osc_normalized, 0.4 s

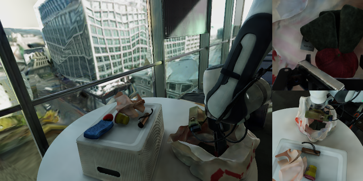R 393 -44 41, -10 -6 -99, 57 -82 -1, 85. Camera 175 449 498, 80 -50 -34, -56 -82 -11

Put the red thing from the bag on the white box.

[0.004, 0.004, -0.003, 0.007, 0.002, -0.007, 0.03]
